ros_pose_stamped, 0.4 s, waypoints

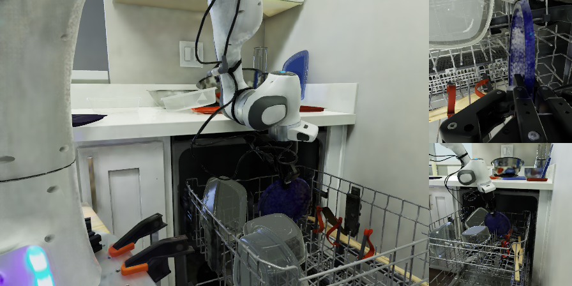R 655 175 -200, 26 13 -96, 34 92 21, 10. Camera 2 -328 93, 59 78 -20, 80 -60 0
pose: {position: {x: 0.6547, y: 0.1747, z: -0.2000}, orientation: {x: 0.184, y: 0.972, z: 0.087, w: 0.116}}
gripper: {position: 0.0095}

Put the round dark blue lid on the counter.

pose: {position: {x: 0.6304, y: 0.1230, z: -0.0459}, orientation: {x: 0.195, y: 0.969, z: 0.100, w: 0.117}}
gripper: {position: 0.0000}
